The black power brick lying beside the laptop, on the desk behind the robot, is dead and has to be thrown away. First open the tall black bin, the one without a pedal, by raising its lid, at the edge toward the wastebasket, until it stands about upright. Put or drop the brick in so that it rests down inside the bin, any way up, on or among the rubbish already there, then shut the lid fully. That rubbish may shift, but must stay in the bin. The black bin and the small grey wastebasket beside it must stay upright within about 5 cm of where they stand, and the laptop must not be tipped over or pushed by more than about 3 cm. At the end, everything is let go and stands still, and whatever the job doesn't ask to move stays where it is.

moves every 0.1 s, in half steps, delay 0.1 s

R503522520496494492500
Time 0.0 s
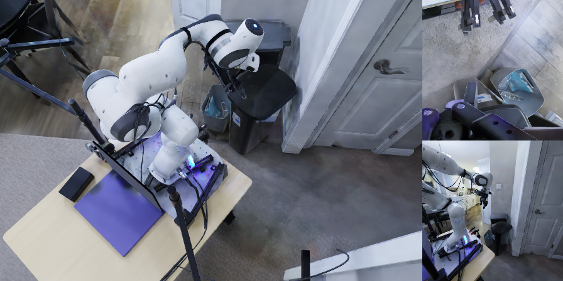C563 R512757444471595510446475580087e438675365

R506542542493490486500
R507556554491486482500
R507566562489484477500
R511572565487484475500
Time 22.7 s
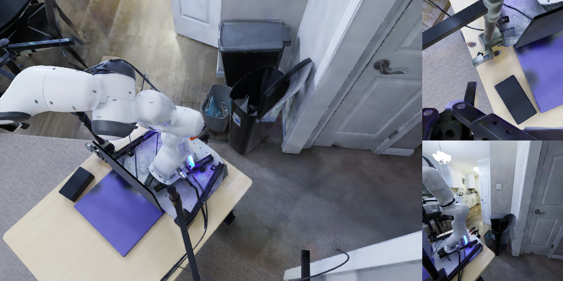C563 R349720380540590517548496412087e436674368

R462578454506482506500
R472590461506486506500
R478598467504488504500
R485604475502492504500
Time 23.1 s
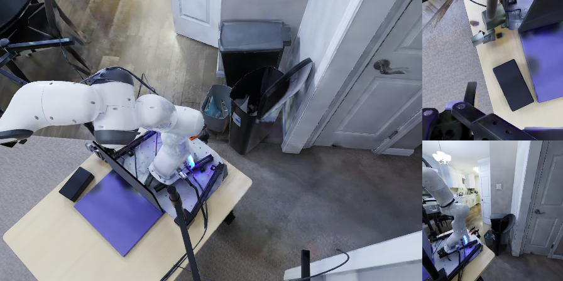C563 R344729371534592522557498418087e437676363

R489608481502494504500
R493610488502496504500
R495612490502496504500
R496610490502498504500
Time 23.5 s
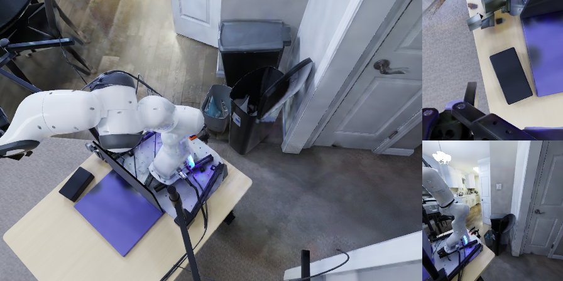C563 R342743366531593521561498421087e439677360

R496604492502498504500
R498584496
R498574500504500504500
R496564502
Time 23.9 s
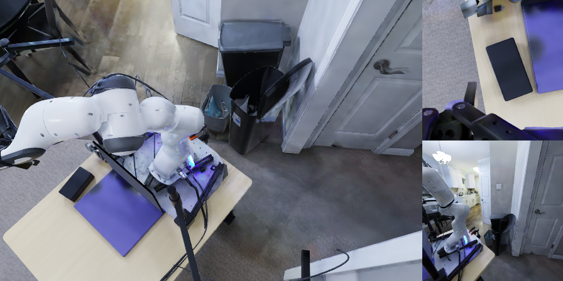C563 R342755363529594520563497422087e441677358

R496558502504500504500
R496554504
R496548506
R496542508506500502500
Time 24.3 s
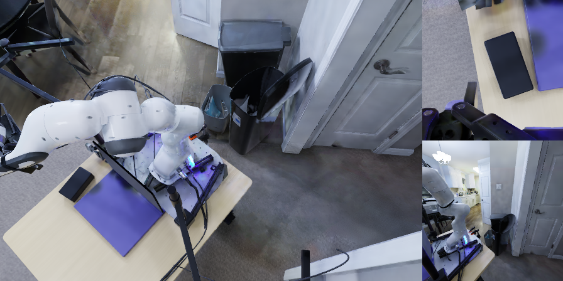C563 R342761361528594520564497423087e441678357

R496540508506500502500
R496538508506500502500
R496538508
R496536508506500502500
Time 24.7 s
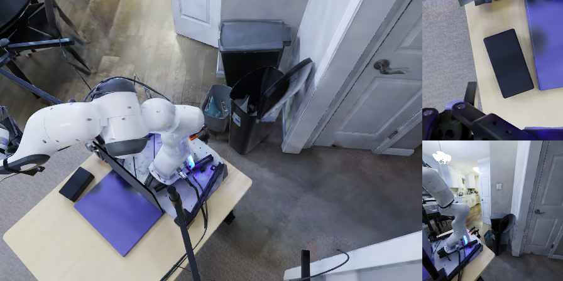C563 R342765360527594520564498424087e442678356

R496530510506500500500
R497524512506502500500
R495520512506502500500
R495518514506502502500
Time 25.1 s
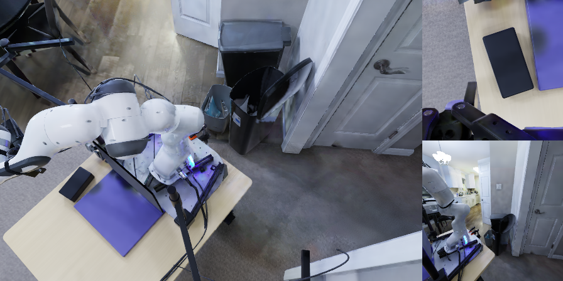C563 R342766360527594520565497424087e442678356

R495518514506502502500
R495518514506502500500
R497516512506502500500
R496512510
R496508508
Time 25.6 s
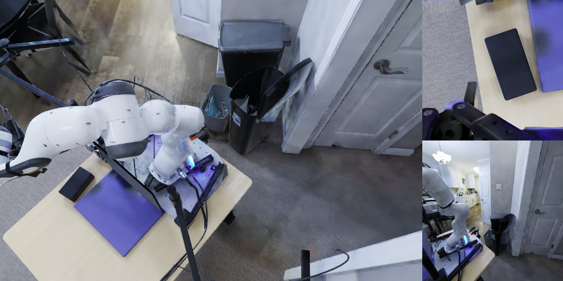C563 R342768361527594521565499424087e441679355

R496502504
hold
R498496500
R500494498
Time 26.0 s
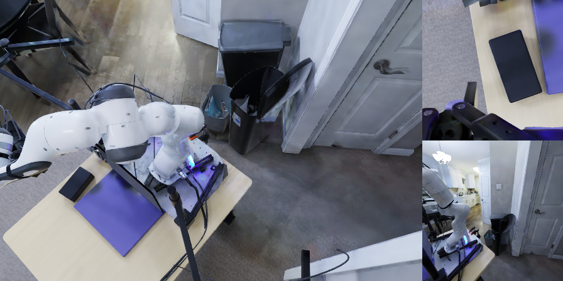C563 R342769362526594523564500423087e441680353

R500494498
R500494496
R500494496
R500496496
R500496498
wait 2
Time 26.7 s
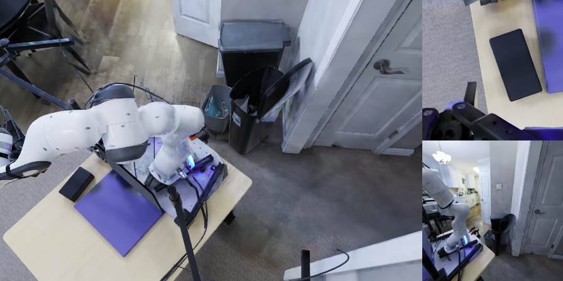C563 R341769362526594522564500423087e441680353

hold
hold
R504498498
R504500498
R504500498
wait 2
R504500500
R508530500500494500500
R514560503500490500500
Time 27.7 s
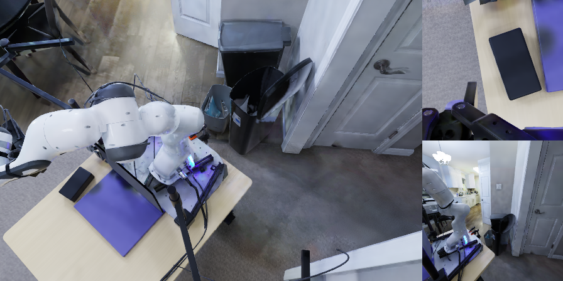C563 R341769362526594522564500424087e441680354

R516578503500486500500
R516596505502484502500
R514604505502482502500
R514608507502482504500
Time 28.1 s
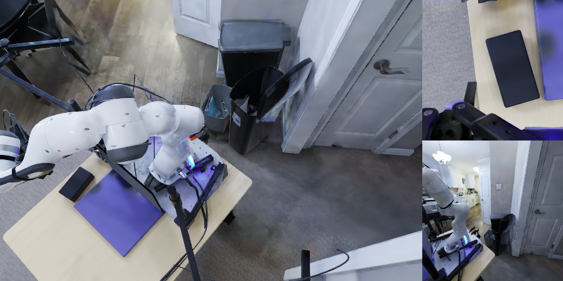C563 R344778362526594522569498427087e441680353

R512610509502480504500
R511610513504480504500
R509610514504480504500
R507612516506480504500
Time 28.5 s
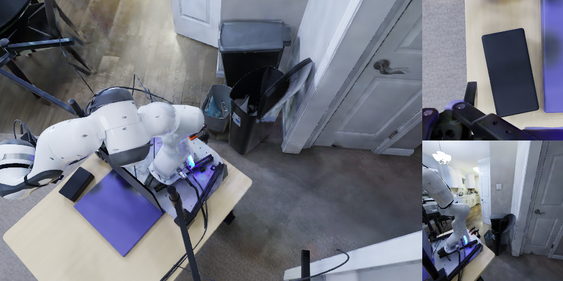C563 R347792361524594523575497434087e442682351

R505610518506482504500
R503602520506482504500
R499582518506486504500
R497570518504488504500
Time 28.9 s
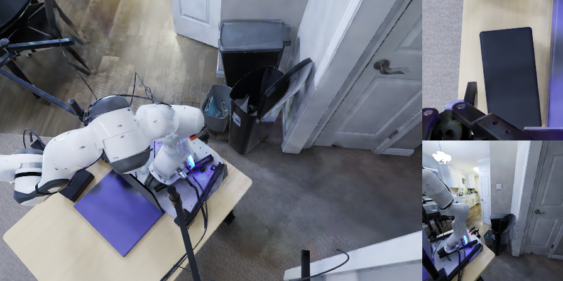C563 R350806362523594526580497441087e440685347

R495560516504488506500
R495554514504490506500
R495548514504492504500
R495542512504492504500
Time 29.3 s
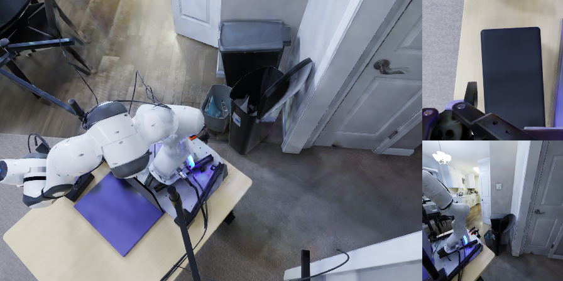C563 R351813362521594527583497444087e439687344

R493536512504492504500
R491530512504494506500
R491530512502494506500
R493530512502494504500
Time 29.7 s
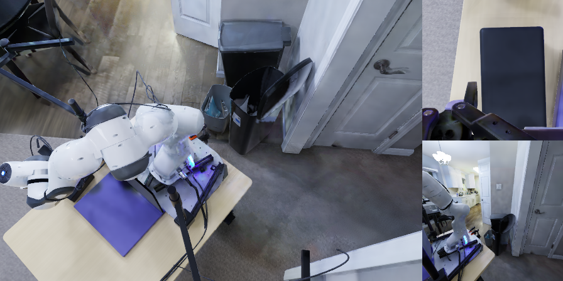C563 R352817362520594528584498446087e439689343

R493532512502494504500
R493528512504496504500
R491522512504498504500
R491518512504498506500
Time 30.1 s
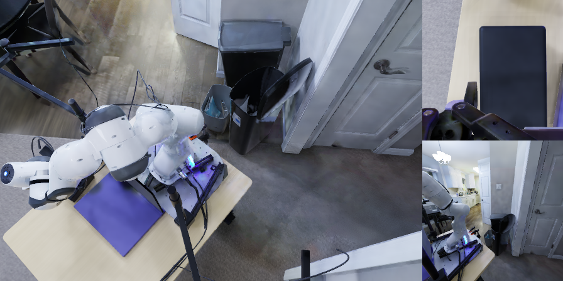C563 R352819363520594528585497448087e438689343

R489516511504498506500
R490514509504498506500
R492514510504498504500
R494514510
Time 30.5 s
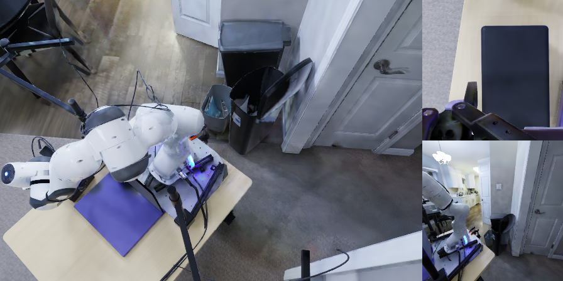C563 R351819363519594528585498448087e438690342

R496510508
R496506504
hold
hold
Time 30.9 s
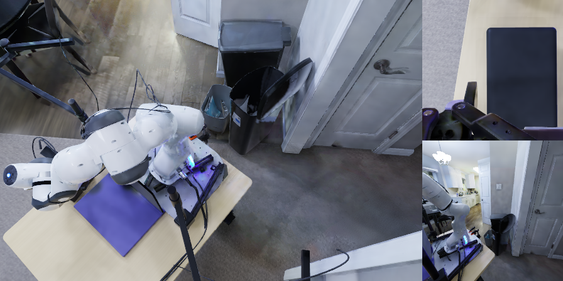C563 R351821364518594530586500448087e438691341

R498496498
R498496496
R500496496
R500496496
R500496496
R500496496
R500496498
hold
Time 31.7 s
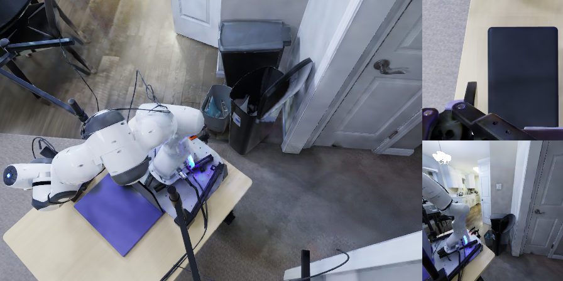C563 R351821364518594530586500449087e438691341

hold
hold
hold
hold
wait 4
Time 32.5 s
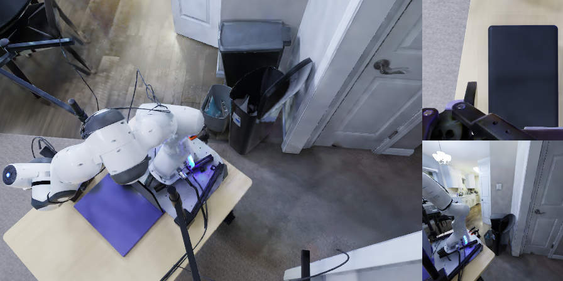C563 R350821364518594529586500448087e437691341

R504500500
R504500502
R500518502
R496534502
R496550502
R492558502
R486556503
R482552505504496506500
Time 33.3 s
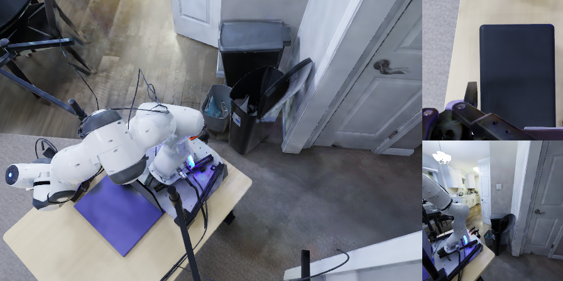C563 R352825363520594527585497447087e435692341

R480546505504496506500
R480542505506496506500
R480536505506496506500
R482532501504496506500
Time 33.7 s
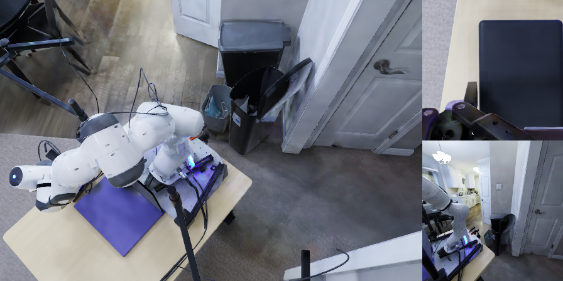C563 R352830364520594527585497448087e434695340

R486532499504498504500
R488528499504498504500
R486526501504498504500
R486526501504498506500
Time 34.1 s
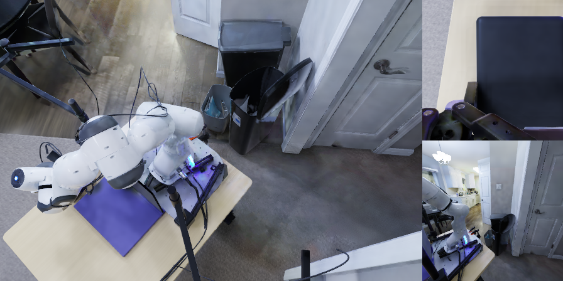C563 R353832363520594528585497448087e433696339

R484524501504498506500
R486522503504498506500
R486520503504498504500
R486518503504498504500
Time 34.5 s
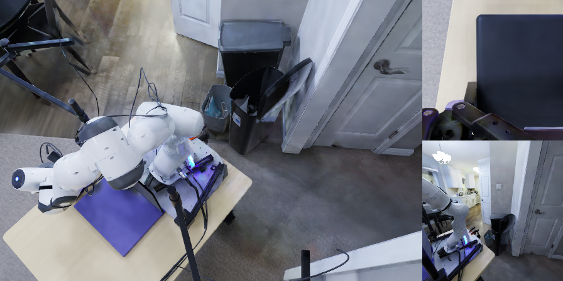C563 R353833363520594528585497448087e433697338

R486518503504498504500
R486516503504498504500
R486516503504498504500
R488512503
R492506502
R496500502
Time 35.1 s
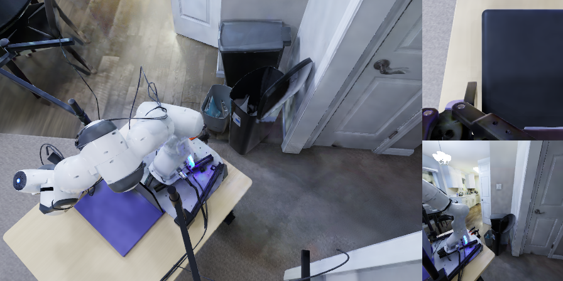C563 R351835364518594529586499449087e432699337

R498496500
R500494498
R500494498
R502496498
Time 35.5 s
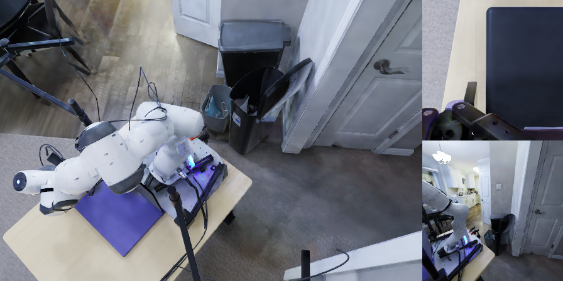C563 R351836364518594530586500449087e432700336

R504496500
R504496500
R504496500
R504496500
R504496498
R504496498
R504496498
R504496500
R504498500
R506498502
R506500502
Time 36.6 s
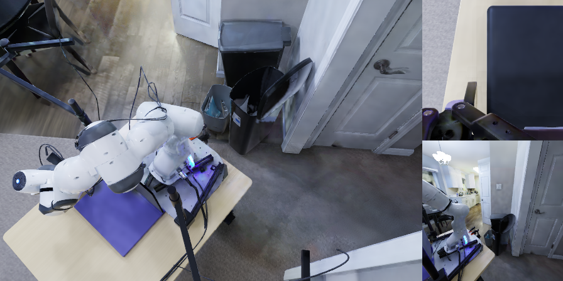C563 R350835363518594529586500449087e432699337

hold
hold
hold
hold
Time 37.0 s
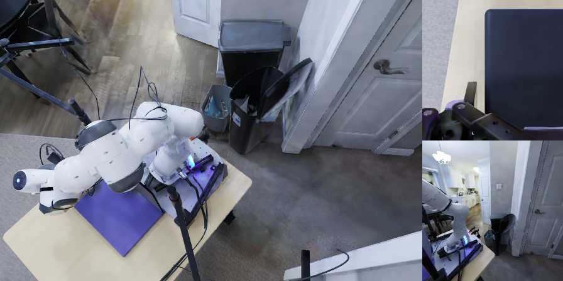C563 R351835364518594529586500449087e432699337

hold
R500500498500500500460
R500500498500500500460
R500500498500500500460
R498500498500500500460
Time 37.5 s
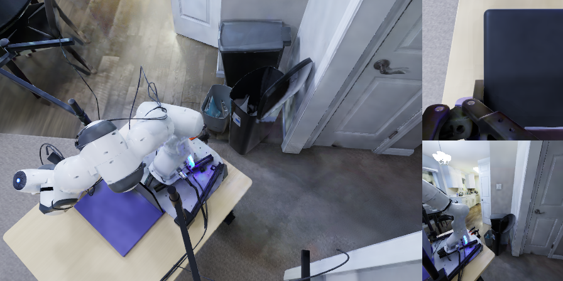C563 R351835364518594529586499449076e432699337

R500500498500500500460
R500500498500500500460
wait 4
R498474498
R496448496
R496404496
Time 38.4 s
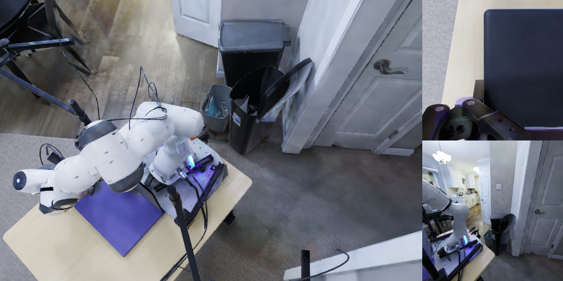C563 R351835363518594529586500449076e433698337

R494366496
R496338498500508500490
R500326500498514500490
R502322504498518500490
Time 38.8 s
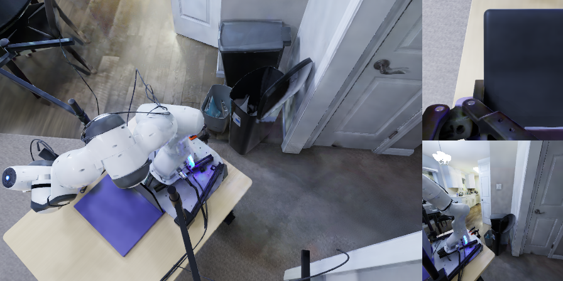C563 R349819363517594530586501449076e439692340

R502324506498520498490
R498326506500522498490
R494324506502522500490
R490324505502522500490
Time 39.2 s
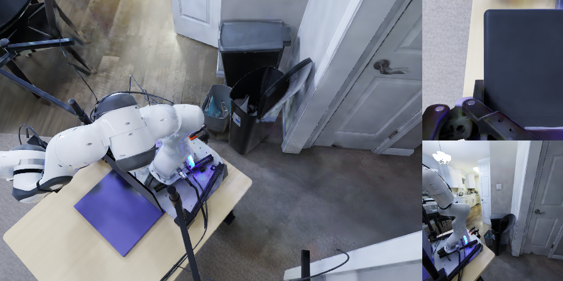C563 R350795363520594527582499443076e446682349

R488322505504522502490
R488320505504522502490
R488318507506522502490
R488316507506522502490
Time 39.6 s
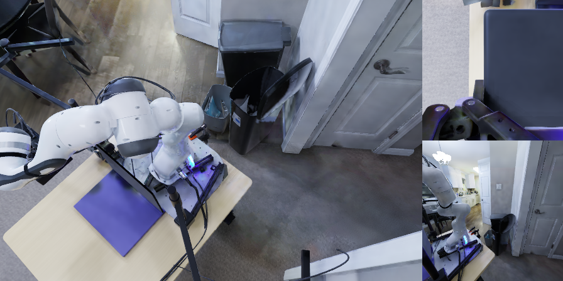C563 R349772363523595523576497435076e449676356

R486314507508522502490
R488360507508516502490
R488358509508516502490
R489352511510518502490
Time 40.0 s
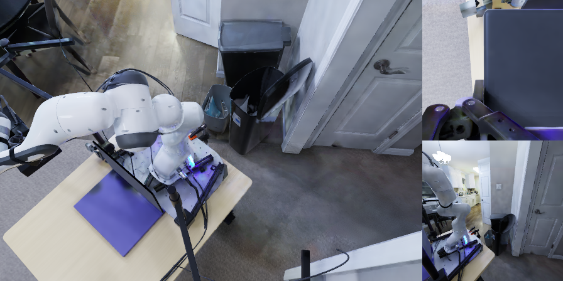C563 R348750363525595520571496430076e450674360

R487330513510522502490
R487360513510518504490
R485354513508518504490
R490390509508514502490
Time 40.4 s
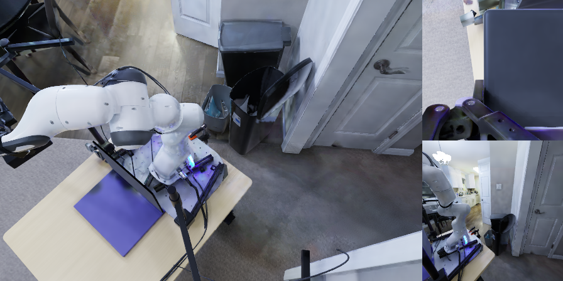C563 R348733364527594519566496425076e447674361

R492412508508512502490
R492440506508508502490
R494460504508508502490
R494470502508506502490
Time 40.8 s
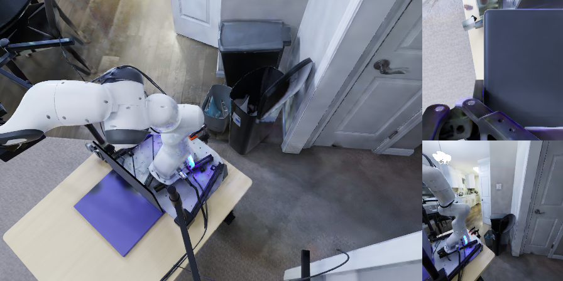C563 R347723365528594518564496423076e444674362

R494474502508506502490
R496474504508506502490
R496474504508506504490
R496476506508506504490
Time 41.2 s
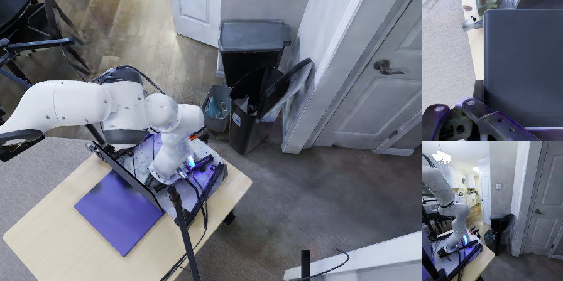C563 R347722364528594519563497422076e444674362

R496484506506504502490
R498492506
R498500504
R498502504
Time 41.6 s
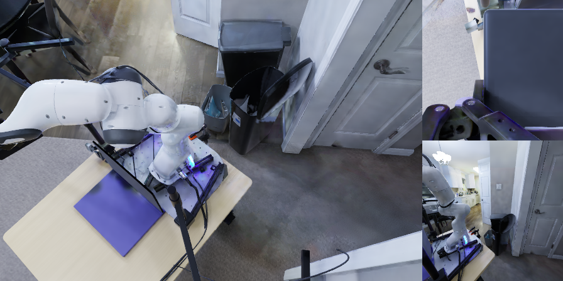C563 R347719364527594520561499421076e443674363

R500504502
hold
hold
hold
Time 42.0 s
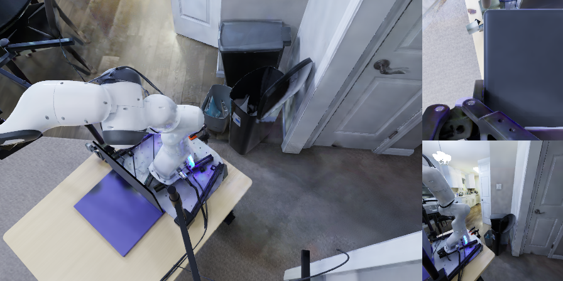C563 R347720365527594521561500421076e443675362

hold
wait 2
R503484522500502500490
R504470542502506498490
R512448579502516496490
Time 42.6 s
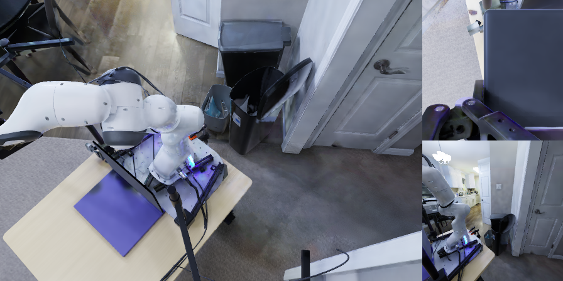C563 R347719366528594521560500420076e442675362

R517430605502522496490
R529438610500526496490
R537454602498528498490
R544472588496528500490
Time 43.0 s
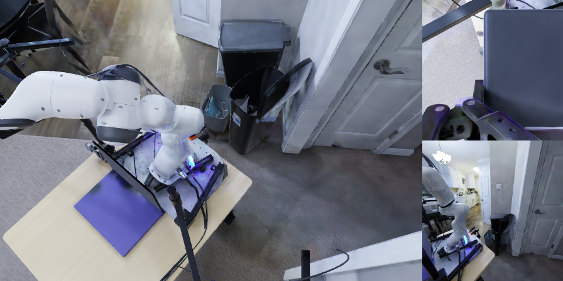C563 R350711380532593520550502413076e440674365

R550488577496530500490
R557502571496532500490
R561512569496532498490
R561518571496534498490
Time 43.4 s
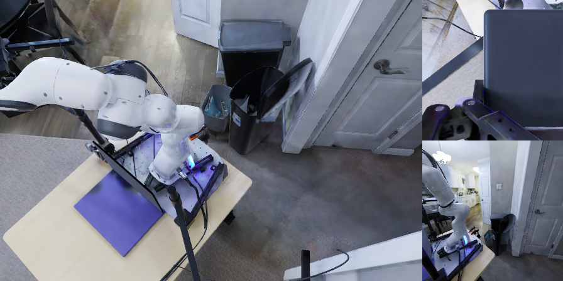C563 R356707394534593515536502407076e443672367

R560522573496536498490
R560522573498536498490
R560522573498536500490
R561522569500536500490
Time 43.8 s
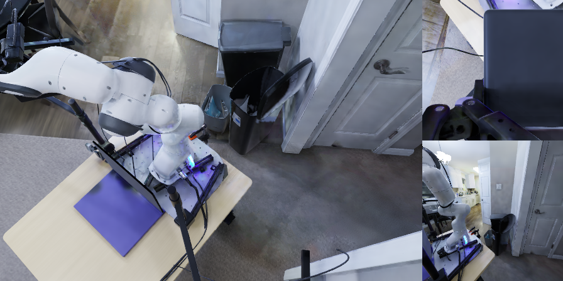C563 R365707406537593507520500402076e447671368

R561522567500536500490
R559524565500538500490
R559524567498538500490
R557524569498538500490
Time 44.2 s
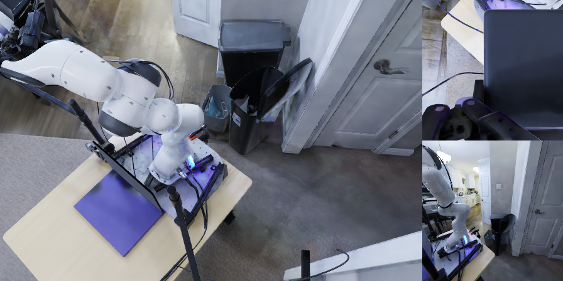C563 R374707418538593501502501400076e448671368

R558524573498538502490
R558526573498538502490
R558528573500538502490
R559530571500538500490
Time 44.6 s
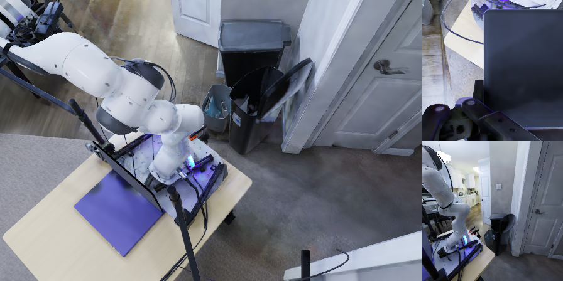C563 R383707430537593494484500401076e448671369

R558532573502536500490
R558534573502536500490
R560538575504536502490
R560540575504536502490
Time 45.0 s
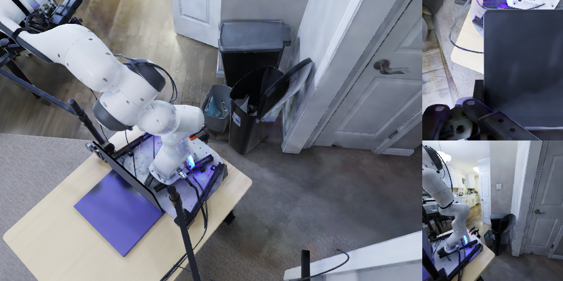C563 R392709440535593487466499406076e448670370

R562542575506536502490
R565544571506536500490
R565548569506536500490
R565548567506536500490
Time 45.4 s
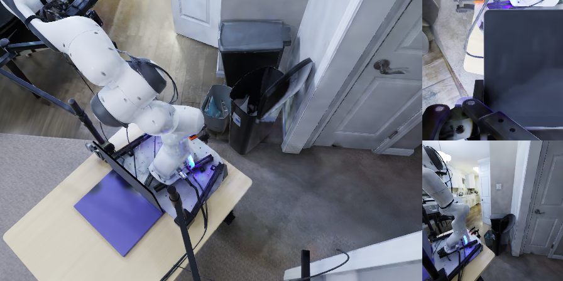C563 R402711451532593482450500414076e447670372

R567552565506536502490
R569554563506536502490
R569556563506534502490
R571558560506534500490
